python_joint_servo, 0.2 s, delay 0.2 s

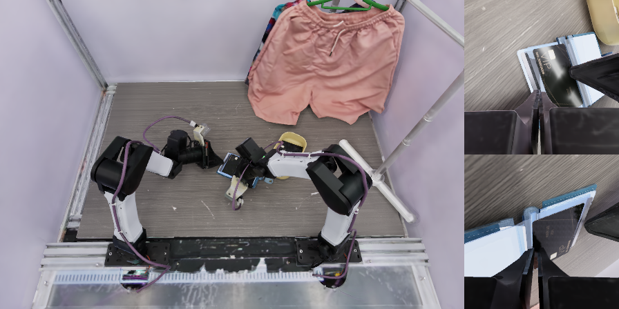R joints 42 103 53 -12 -10 -110, 301 -28 17, 22 45 -87, 36 79 50, 6. L joints -22 111 41 39 40 -17, 333 43 23, 37 -84 -40, -61 -54 58, 0. Camera -175 -11 949, 50 1 -87, -1 -100 -2
right.servo_j([0.742, 1.789, 0.920, -0.213, -0.177, -1.925])
right.gripper.move(0.006)
left.servo_j([-0.380, 1.941, 0.717, 0.673, 0.691, -0.303])
left.gripper.move(0.000)

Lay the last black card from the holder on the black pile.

right.servo_j([0.720, 1.783, 0.844, -0.106, -0.229, -1.941])
right.gripper.move(0.000)
left.servo_j([-0.381, 1.946, 0.708, 0.652, 0.672, -0.308])
